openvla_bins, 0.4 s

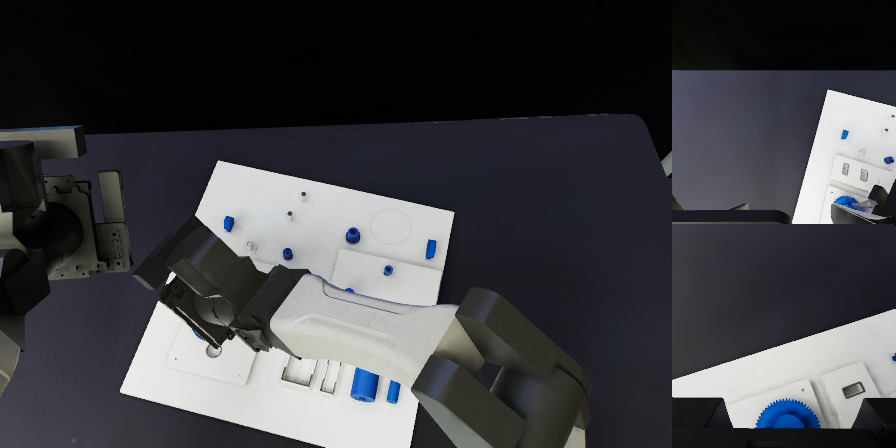R -165 123 821, -57 4 82, 54 -73 42, 30. L -272 25 677, -8 -27 96, 100 -6 6, 73. Camera 820, 0 -49 -87

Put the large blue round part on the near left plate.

128 129 130 128 128 128 0 128 128 128 128 128 128 252
